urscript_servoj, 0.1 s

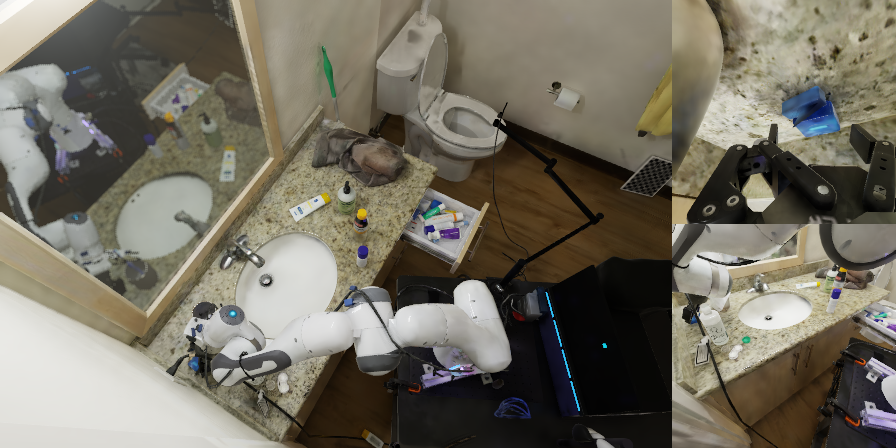R joints 13 58 -10 -70 46 154 -59, -106 868 26, -26 51 -82, -87 -49 -3, 77. Camera -328 379 1484, 46 3 -89, 6 -100 -1
servoj([0.2278, 1.0128, -0.1724, -1.2181, 0.8002, 2.6954, -1.0283])
rq_move(31)

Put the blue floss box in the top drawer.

servoj([0.2314, 1.0409, -0.1905, -1.1793, 0.7758, 2.6584, -0.9877])
rq_move(30)
